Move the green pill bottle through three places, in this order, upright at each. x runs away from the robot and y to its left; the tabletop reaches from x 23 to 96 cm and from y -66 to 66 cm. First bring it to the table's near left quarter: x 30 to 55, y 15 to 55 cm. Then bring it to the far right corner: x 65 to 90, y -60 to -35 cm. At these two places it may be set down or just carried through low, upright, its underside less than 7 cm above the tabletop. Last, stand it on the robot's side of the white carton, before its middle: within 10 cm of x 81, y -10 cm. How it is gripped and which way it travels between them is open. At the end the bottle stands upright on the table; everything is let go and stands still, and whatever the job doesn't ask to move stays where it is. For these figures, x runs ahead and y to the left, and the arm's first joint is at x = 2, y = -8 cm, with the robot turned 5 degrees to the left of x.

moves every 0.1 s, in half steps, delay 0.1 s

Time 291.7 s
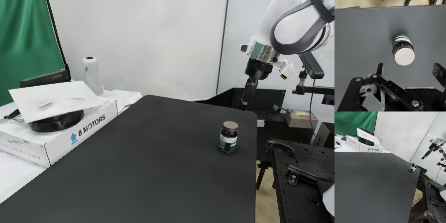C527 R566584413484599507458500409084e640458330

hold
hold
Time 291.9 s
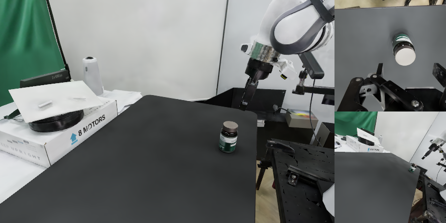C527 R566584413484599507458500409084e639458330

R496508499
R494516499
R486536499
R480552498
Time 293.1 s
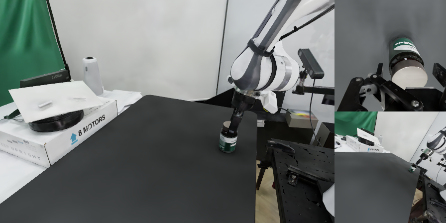C527 R559612413485599507458500409084e604459350

R495520503500502502460
R496510501500502502460
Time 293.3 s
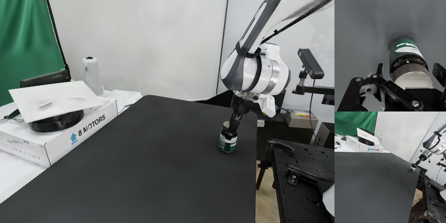C527 R559615413485599508458501409083e598460350

R498502500500500502460
R500502500500500500460
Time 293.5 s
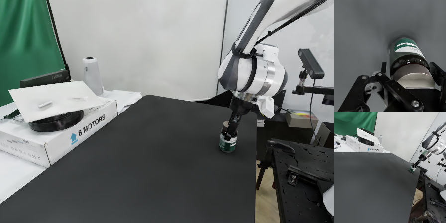C527 R559616414484598508458500409069e596461351

R500502500500500500460
R500502500500500500460
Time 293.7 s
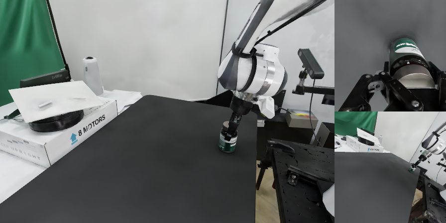C527 R559616414484598508458500409065e596461351

R500494500500500500460
R500488500
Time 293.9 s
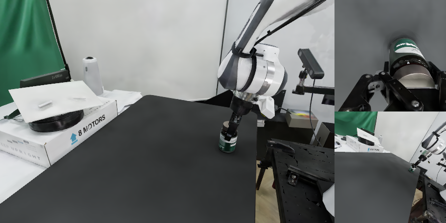C527 R559616414484598508458500409065e596461351

R495472493
R490462488
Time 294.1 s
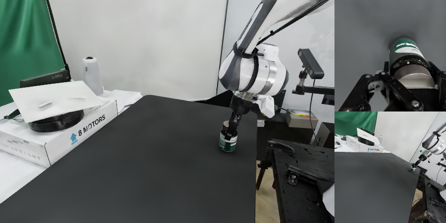C527 R558614414485599508458500409065e598460350

R475462464
R464470449
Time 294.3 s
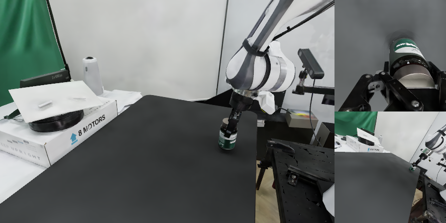C527 R557611412484598507458500409065e605459349

R442484424
R432494414
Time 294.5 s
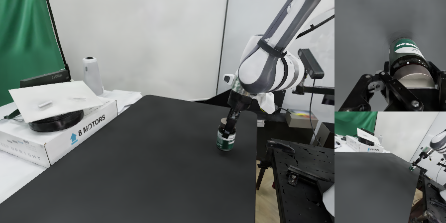C527 R552608405484598507458500409065e611457348

R426500405
R426498405
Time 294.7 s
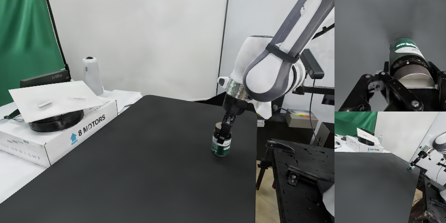C527 R545608396484599507458500409065e610457346

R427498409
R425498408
